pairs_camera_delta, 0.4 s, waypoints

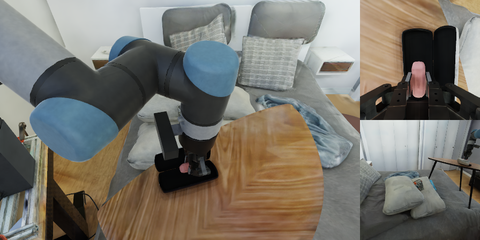R 27 108 490, -6 65 76, -27 -74 61, 19. Camera 455, 0 -75 -66

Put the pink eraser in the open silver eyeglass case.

position x=-2 y=+17 z=+17 rotation rx=+1.4 ry=-0.8 rz=+0.2 grip=-19
